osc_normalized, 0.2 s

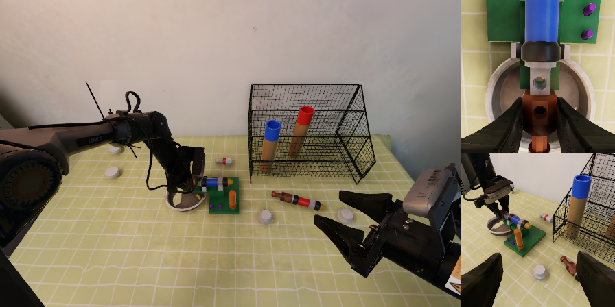R 180 -148 238, 72 59 -37, 63 -78 -3, 69. L 354 164 72, 2 -18 -98, -100 -1 -2, 27. Camera 20 22 548, 69 2 -73, 1 -100 -2

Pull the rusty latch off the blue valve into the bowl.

[0.000, 0.000, 0.000, 0.000, 0.000, 0.000, -0.39, -0.006, 0.052, -0.002, 0.000, 0.000, 0.000, 0.53]
